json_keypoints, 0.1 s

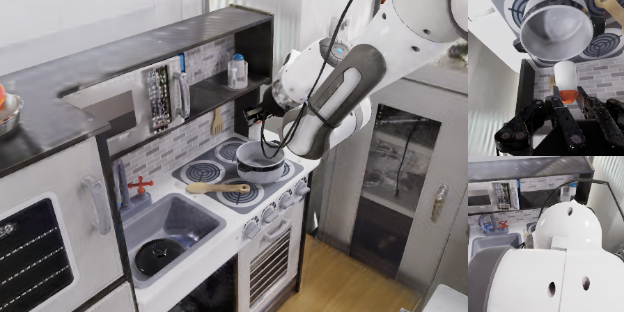R 665 -212 230, 68 -21 -71, 29 96 -1, 29. Camera 82 531 737, 56 -63 -54, -75 -66 -1
{"arm": {"points": [584.2, -186.3, 314.8, 658.0, -235.6, 230.3, 672.5, -188.4, 229.9]}}

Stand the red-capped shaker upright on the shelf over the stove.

{"arm": {"points": [582.1, -150.1, 383.5, 661.2, -179.6, 297.6, 665.9, -160.2, 297.6]}}
